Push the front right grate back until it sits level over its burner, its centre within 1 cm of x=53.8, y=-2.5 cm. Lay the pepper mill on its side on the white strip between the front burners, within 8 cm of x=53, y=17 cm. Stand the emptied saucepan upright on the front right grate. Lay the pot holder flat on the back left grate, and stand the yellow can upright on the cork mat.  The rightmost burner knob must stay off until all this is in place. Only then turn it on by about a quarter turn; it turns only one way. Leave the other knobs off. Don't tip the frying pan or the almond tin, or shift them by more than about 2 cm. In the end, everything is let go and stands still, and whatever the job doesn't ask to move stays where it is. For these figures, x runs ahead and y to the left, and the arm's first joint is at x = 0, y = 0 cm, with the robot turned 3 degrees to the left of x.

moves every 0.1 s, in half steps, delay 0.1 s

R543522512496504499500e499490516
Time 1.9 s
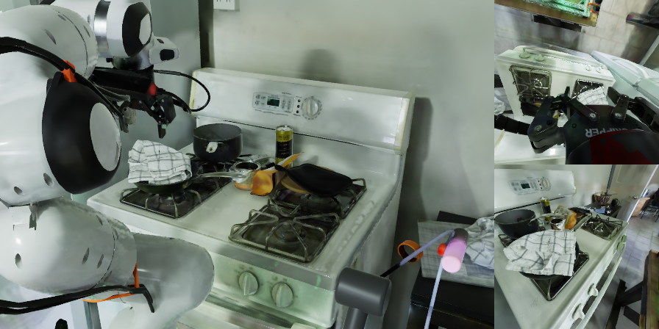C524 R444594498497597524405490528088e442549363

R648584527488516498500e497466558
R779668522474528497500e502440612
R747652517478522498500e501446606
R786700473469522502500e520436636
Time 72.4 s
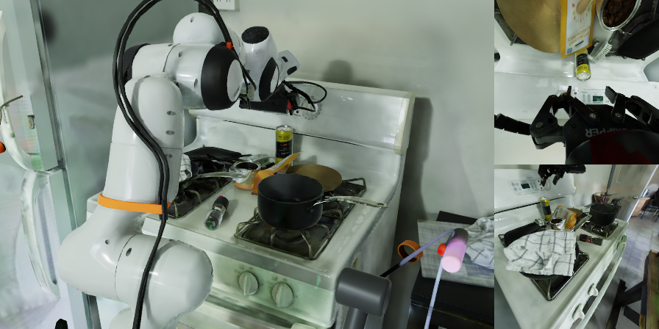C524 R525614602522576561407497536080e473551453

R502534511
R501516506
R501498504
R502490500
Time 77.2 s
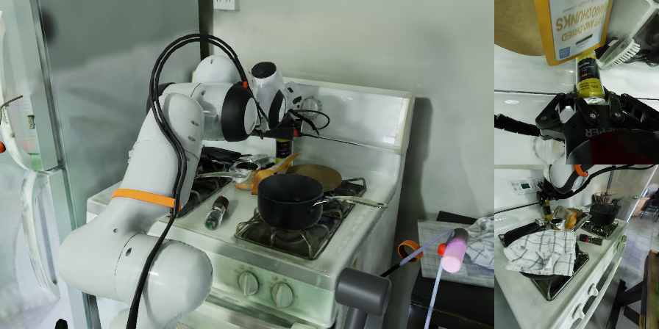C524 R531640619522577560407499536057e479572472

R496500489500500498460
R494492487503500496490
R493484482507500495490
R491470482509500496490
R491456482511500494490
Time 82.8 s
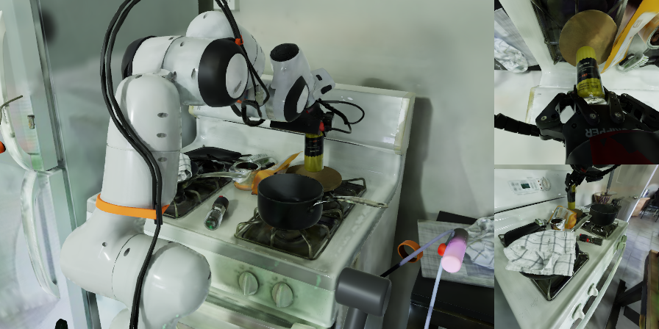C524 R550622579532577556413501549056e476546445

R501520504
R502514509
R502514511
R502514513
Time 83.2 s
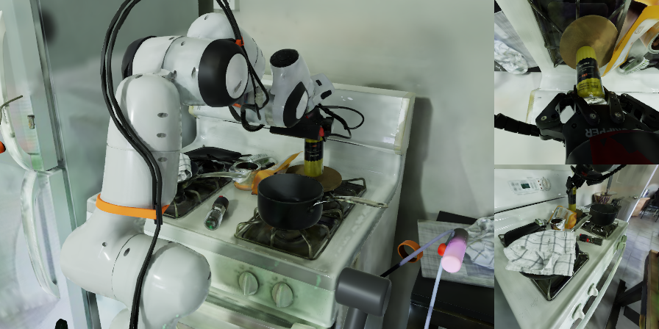C524 R550625577532577556413501549056e476546445

R502518513
R501516514
R503512515
R503506515
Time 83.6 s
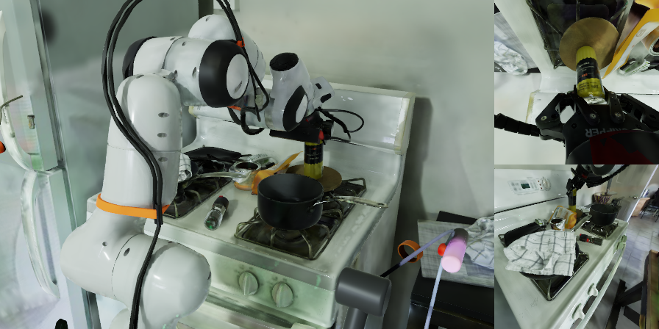C524 R550627577532577556413501549056e476547445

R503502515
R503500515
R503500515
R504500513
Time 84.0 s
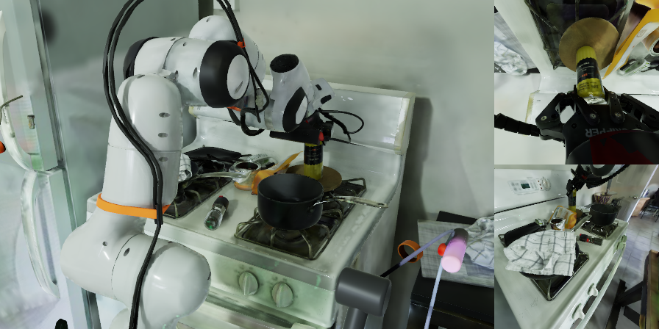C524 R550628577531577556413500549056e476547446

R504500511
R504500511
R504500509
R503500507
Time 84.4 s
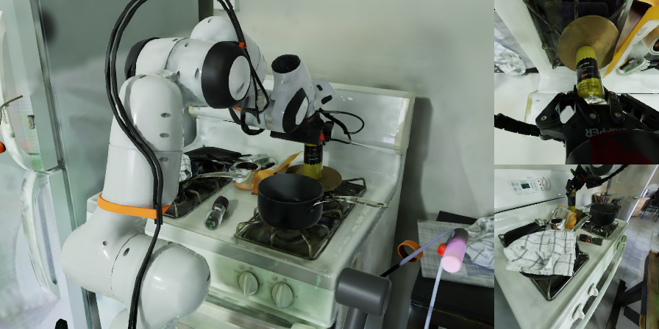C524 R550628578531576557412499548056e477547446

hold
hold
hold
hold
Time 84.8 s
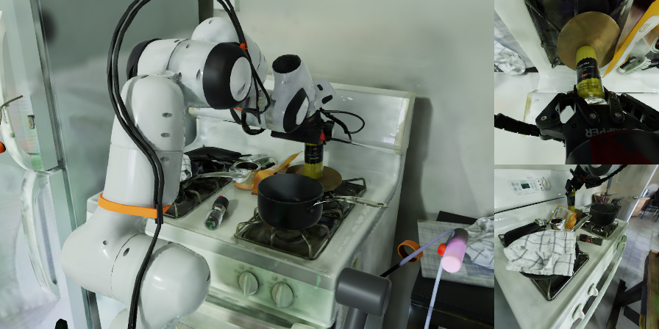C524 R551628579531576557412499548056e477548447

hold
R498500498498500500525
R498500498498500500525
R498500498498500500525
R497504495498500502517
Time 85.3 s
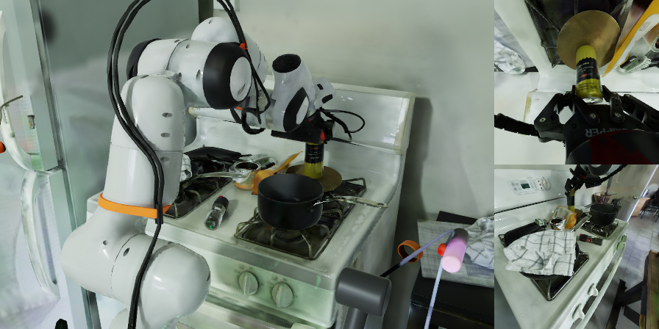C524 R551627580531576557412499548068e477548447

R495510493496500501508
R495510493
R497508493
R497506495
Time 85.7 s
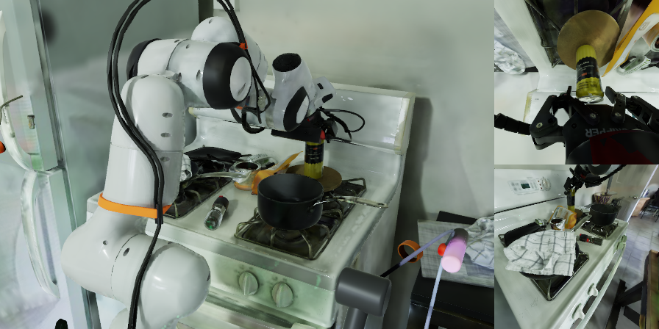C524 R551627579531576557412499548081e477548447

R499504496
R498502498
hold
hold
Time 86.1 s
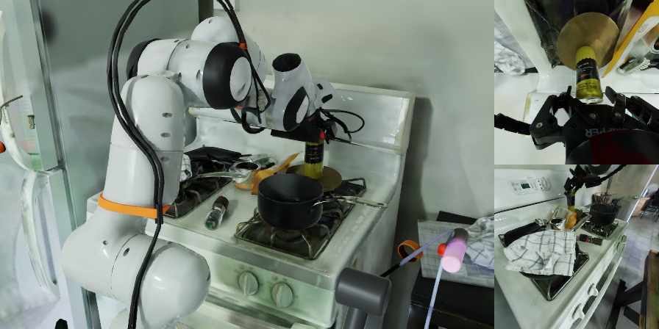C524 R550627579530577556412499548081e477548447

R491480482
R484458467
R472426450500502500484
R465402435500502502484
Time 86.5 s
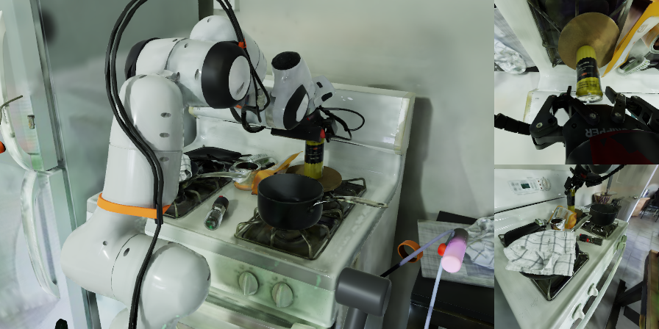C524 R550625578531577556412501548079e476547445

R463396436502504502463
R466402443501504504472
R473438457501502504476
R483470472499502504483
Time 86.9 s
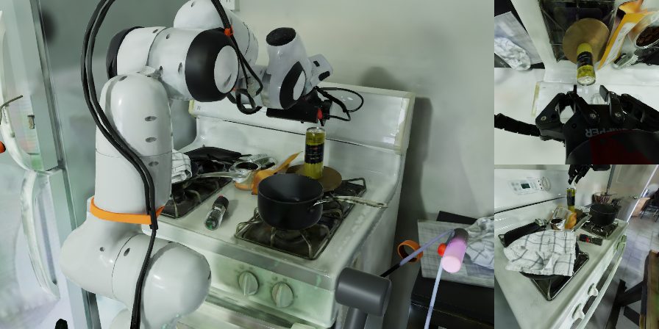C524 R547610572531576556412501548053e472541436

R489496484500502502492
R493508493
R495508495
R494504497
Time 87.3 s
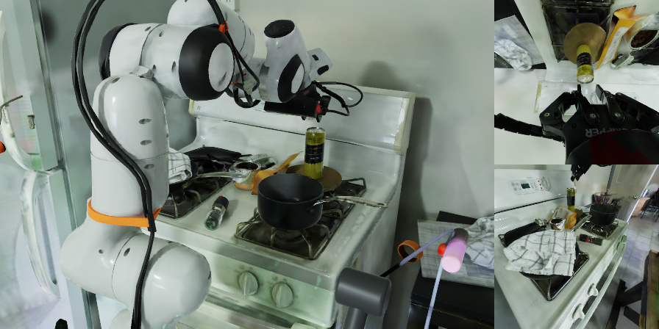C524 R545608569531577556412501548040e471540433

R496498499
R498496500
R498494500
R500496500
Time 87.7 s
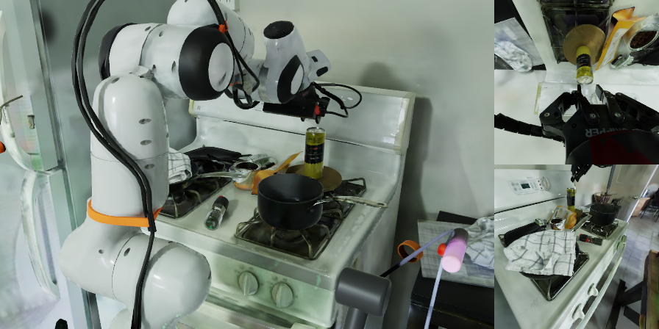C524 R545608569531577555412500548040e470540433

hold
hold
hold
hold
